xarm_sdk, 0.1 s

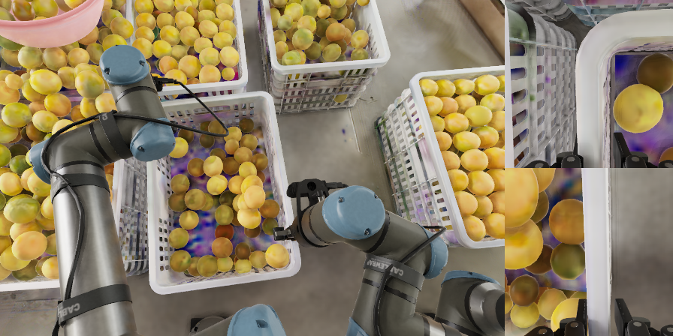R 299 86 256, -2 15 -99, 9 -98 -15, 27. L 556 448 252, -2 15 -99, 10 -98 -15, 28. Camera 256 190 958, 29 -1 -96, -2 -100 1
right.set_servo_cartesian([298.6, 85.5, 256.3, -171.3, 0.6, 5.4])
right.set_gripper_position(262)
left.set_servo_cartesian([555.6, 447.6, 251.9, -171.5, 0.3, 5.9])
left.set_gripper_position(270)

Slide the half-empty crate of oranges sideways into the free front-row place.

right.set_servo_cartesian([297.4, 93.2, 259.7, -169.8, -0.1, 5.9])
right.set_gripper_position(265)
left.set_servo_cartesian([553.5, 456.2, 261.0, -170.5, -0.4, 6.4])
left.set_gripper_position(265)
